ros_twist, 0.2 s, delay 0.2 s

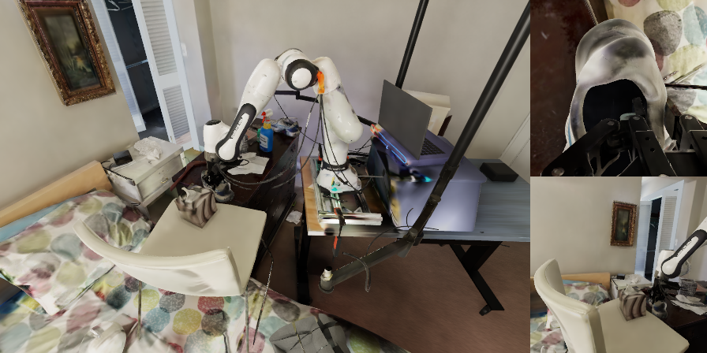R 578 88 70, 6 8 -99, 67 73 10, 20. Camera 285 1052 902, 4 -79 -62, -100 -5 0

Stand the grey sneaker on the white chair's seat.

twist: {linear: {x: -0.009, y: 0.001, z: 0.064}, angular: {x: 0.00, y: 0.00, z: 0.00}}
gripper: {position: 0.000}
